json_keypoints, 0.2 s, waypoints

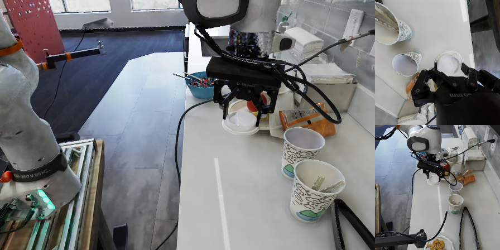R 521 -98 136, 1 3 -100, -79 62 1, 77. Camera 292 -540 446, 17 82 -55, 97 -23 -4
{"arm": {"points": [520.1, -102.0, 256.2, 559.1, -128.3, 135.5, 482.4, -68.4, 136.9]}}

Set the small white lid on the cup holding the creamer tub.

{"arm": {"points": [575.3, -121.2, 287.8, 597.6, -139.5, 167.8, 552.4, -103.3, 167.9]}}
